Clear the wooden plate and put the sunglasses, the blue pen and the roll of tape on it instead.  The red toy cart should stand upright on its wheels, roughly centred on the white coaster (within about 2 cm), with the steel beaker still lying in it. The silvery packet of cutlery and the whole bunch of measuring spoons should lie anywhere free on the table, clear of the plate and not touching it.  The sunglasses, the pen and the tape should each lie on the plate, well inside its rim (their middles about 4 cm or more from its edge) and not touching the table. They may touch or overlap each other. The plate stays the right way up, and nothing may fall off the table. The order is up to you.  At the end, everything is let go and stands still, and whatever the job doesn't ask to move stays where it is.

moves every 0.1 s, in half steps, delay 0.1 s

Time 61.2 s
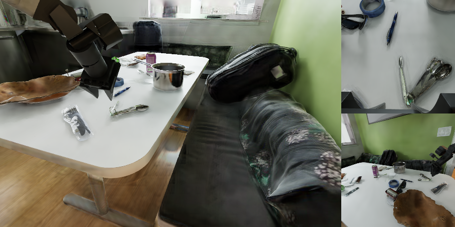C529 R447556375498574567599509493044

R458486574510452481500
R466492565510454481500
R470498562510456481500
R467504559508454481500
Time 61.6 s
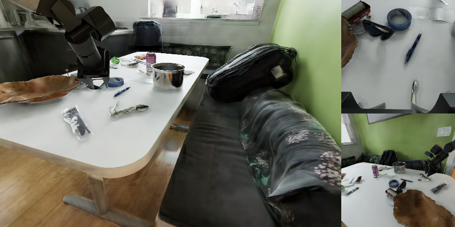C529 R440552388489570571598497518044

R464504563508454481500
R463502566508452481500
R461500566508452481500
R462502562505454483500
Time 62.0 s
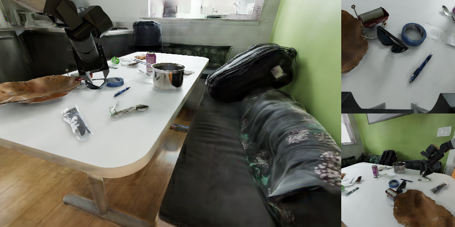C529 R434550399481567571590484540044

R461506558505454483500
R462508554503454482500
R459510556503452482500
R456508561503452482500
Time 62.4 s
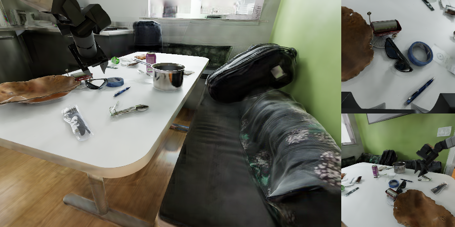C529 R429548410472566570576471558044

R454508563503452482500
R452510560503452482500
R456516553503452482500
R459524545501454482500
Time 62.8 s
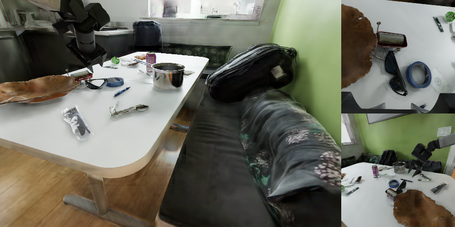C529 R423545422464566566556459572044

R466540532498464487500
R471548523495474493500
R477554514494482497500
R482548511494486499500
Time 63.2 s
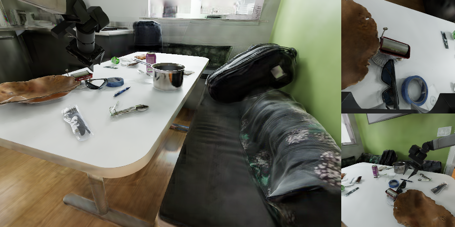C529 R419547430458567561540452579044

R486540512494490501500
R488532512496492501500
R488530512496494501500
R486532508496494501500
